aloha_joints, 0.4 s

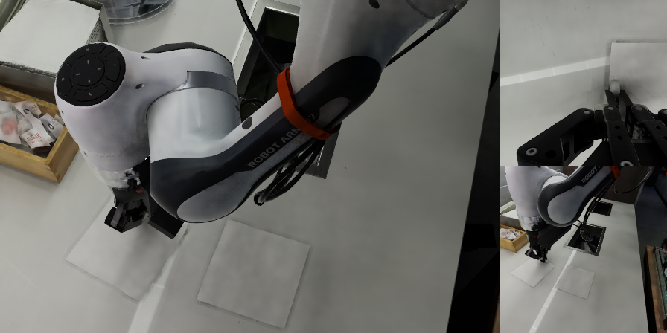R joints 2 34 18 -101 -16 132 37, 620 205 19, -3 -2 -100, 17 98 -3, 9. Camera 368 503 907, 15 -41 -90, -94 -33 0
[0.035, 0.597, 0.321, -1.758, -0.271, 2.297, 0.648, 0.10]

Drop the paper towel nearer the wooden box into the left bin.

[-0.081, 0.340, 0.357, -1.816, -0.155, 2.124, 0.446, 0.00]
